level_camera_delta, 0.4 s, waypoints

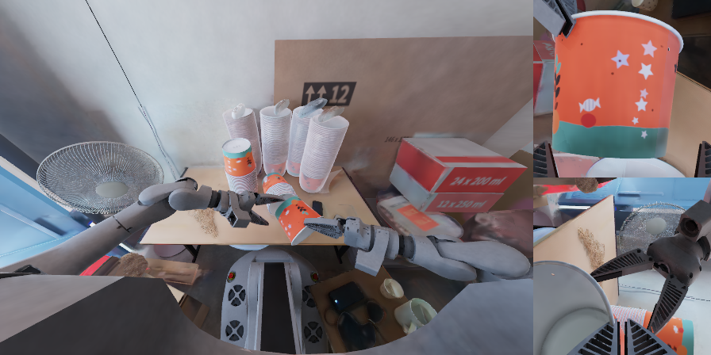R 140 470 282, -87 24 43, -25 -97 4, 4. L 24 510 359, 79 57 21, -49 81 -33, 119. Base. Camera 708, -1 67 74, 100 1 0

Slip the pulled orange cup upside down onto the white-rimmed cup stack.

R500500500500500500497 L503499499500502501501 B500500500
